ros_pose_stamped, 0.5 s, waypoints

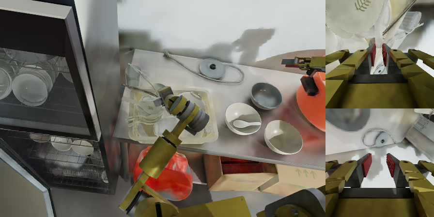R 640 -308 262, 69 43 -58, -7 84 54, 35. L 613 257 143, 65 -9 -75, 74 32 59, 14. Camera 38 465 939, 53 -20 -82, -20 -97 10
right_pose: {position: {x: 0.6396, y: -0.3084, z: 0.2617}, orientation: {x: 0.071, y: 0.887, z: 0.274, w: 0.364}}
right_gripper: {position: 0.0346}
left_pose: {position: {x: 0.6128, y: 0.2574, z: 0.1427}, orientation: {x: 0.558, y: 0.753, z: 0.167, w: 0.308}}
left_gripper: {position: 0.0143}

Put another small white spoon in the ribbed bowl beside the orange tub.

right_pose: {position: {x: 0.6397, y: -0.3083, z: 0.2618}, orientation: {x: 0.071, y: 0.887, z: 0.274, w: 0.365}}
right_gripper: {position: 0.0355}
left_pose: {position: {x: 0.6164, y: 0.2489, z: 0.1567}, orientation: {x: 0.497, y: 0.706, z: 0.264, w: 0.431}}
left_gripper: {position: 0.0000}
